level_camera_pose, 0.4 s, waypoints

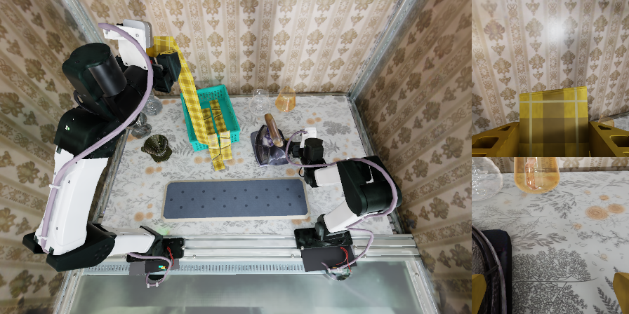R 256 782 526, 1 41 91, 100 -1 -1, 93. L -170 302 444, 29 5 96, 96 0 -29, 44. Camera 852, -2 87 50, 100 3 0
R564695382501541591600499499093 L457575361529505596596500471044

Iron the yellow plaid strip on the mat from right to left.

L457576361529506596596500471000
